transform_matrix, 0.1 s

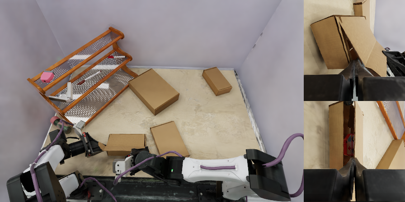R 143 82 131, 44 74 -51, 74 2 67, 1. L 176 216 83, 49 -81 -31, 0 -35 94, 0. Camera -89 -3 856, 56 1 -83, 3 -100 0
right matrix: -0.511 0.738 0.440 0.143 0.670 0.023 0.742 0.082 0.538 0.674 -0.507 0.131; gripper: 0.001
left matrix: 0.871 0.003 0.491 0.176 0.460 -0.352 -0.815 0.216 0.171 0.936 -0.308 0.083; gripper: 0.000

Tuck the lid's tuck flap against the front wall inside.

right matrix: -0.511 0.738 0.440 0.143 0.671 0.022 0.741 0.082 0.538 0.674 -0.506 0.130; gripper: 0.000
left matrix: 0.870 -0.007 0.493 0.179 0.460 -0.346 -0.818 0.216 0.176 0.938 -0.297 0.073
